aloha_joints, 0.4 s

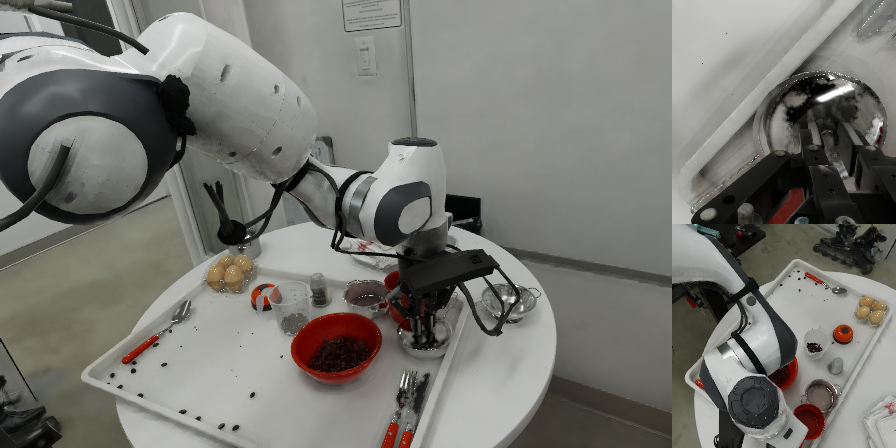R joints -29 66 14 -69 -16 134 -61, 696 -238 54, 0 2 -100, -76 65 1, 15. Camera 120 -516 576, 72 55 -43, 54 -83 -14
[-0.505, 1.158, 0.238, -1.210, -0.285, 2.344, -1.061, 0.17]

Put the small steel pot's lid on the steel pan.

[-0.486, 1.180, 0.222, -1.172, -0.285, 2.330, -1.060, 0.00]
